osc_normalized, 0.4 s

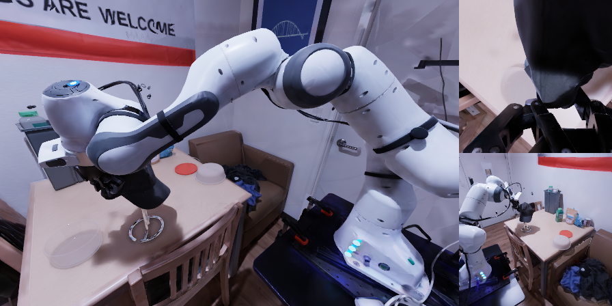R 578 583 269, 40 -2 -92, -74 -60 -30, 41. Camera 7 574 620, 68 -60 -42, -64 -77 6

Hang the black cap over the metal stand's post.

[-0.007, -0.003, -0.068, 0.000, 0.000, 0.000, 0.94]
